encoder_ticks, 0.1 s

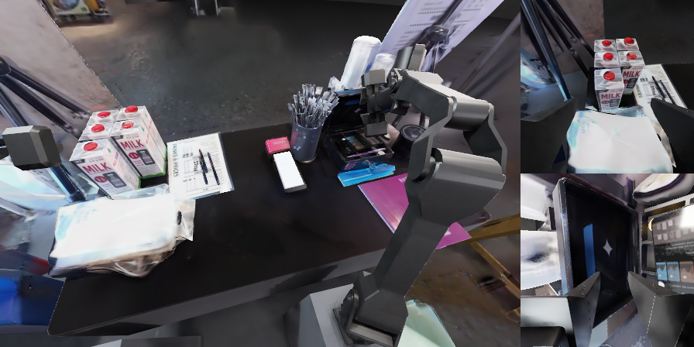R joints -29 119 104 -28 -11 70, 520 -528 181, 73 -19 -66, -67 0 -74, 33. L joints 0 69 75 -44 0 1, 352 279 296, 79 0 -62, -1 -100 -1, 86. Camera 24 -80 535, 63 -13 -77, -20 -98 0
1721,3399,3234,1732,1926,2850,33,2046,2833,2900,1547,2049,2054,86

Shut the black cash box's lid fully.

1728,3355,3161,1860,1894,2898,33,2046,2833,2900,1547,2049,2054,86
